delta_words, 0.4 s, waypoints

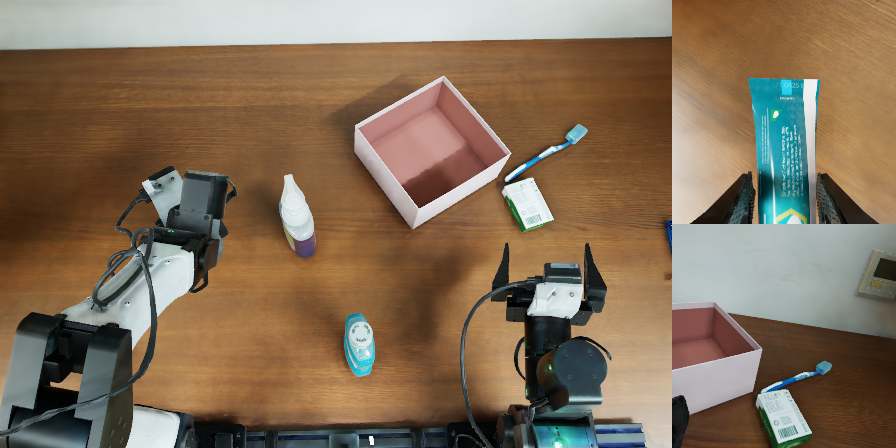R 280 727 249, 13 5 99, 96 -24 -11, 98. L -262 848 347, -41 77 50, 81 5 59, 30. Camera 920, -1 93 37, 100 1 0

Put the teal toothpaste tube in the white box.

R right 0 L right 115 up 117 away 38 tipaway 1 cw 21 close 20
